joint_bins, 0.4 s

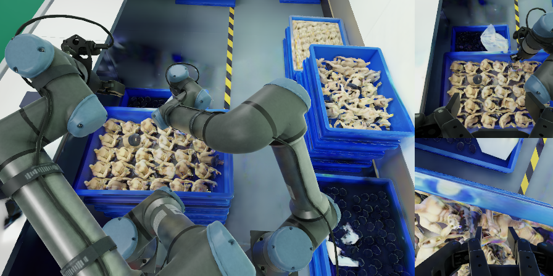R joints -46 -129 -89 -53 90 28, 575 126 601, 0 -1 -100, 27 -96 1, 38. L joints -46 -54 -111 -84 71 40, 375 312 1022, 47 -1 -88, 0 -100 1, 88. Camera -92 -14 1600, 50 2 -87, 5 -100 0

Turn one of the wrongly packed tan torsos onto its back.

128 126 128 130 128 128 114 128 128 128 128 128 128 255
